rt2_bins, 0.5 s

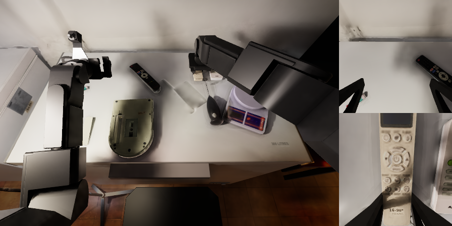R 732 -113 27, 21 -1 -98, 2 -100 2, 38. L 656 288 145, 86 0 -50, 0 -100 -1, 99. Base. Camera 219 22 530, 51 -1 -86, -1 -100 0

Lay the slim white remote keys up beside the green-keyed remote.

0 128 127 124 128 128 127 189 128 128 128 128 128 128 2 128 128 128
